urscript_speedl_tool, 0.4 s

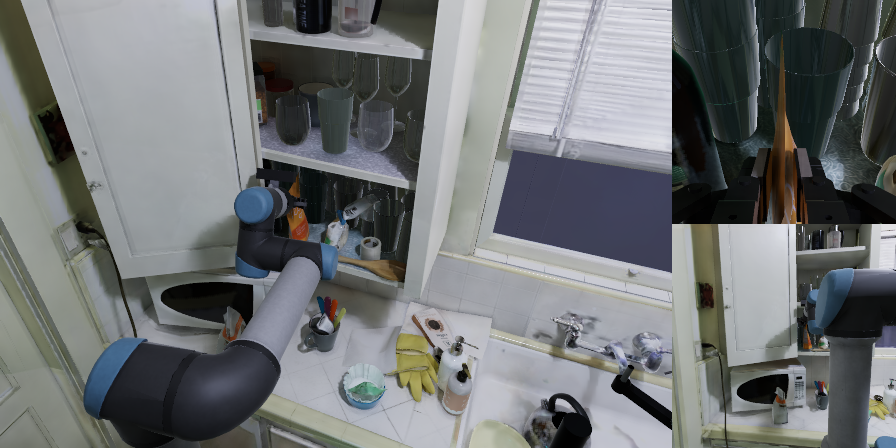R -118 669 1046, 18 50 85, 98 0 -21, 12. Camera 1192, 0 58 81, 100 -1 0

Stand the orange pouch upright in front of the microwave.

speedl(in_tool([0.011, -0.026, -0.189, -0.02, 0.00, 0.01]), a=5)
rq_move(255)
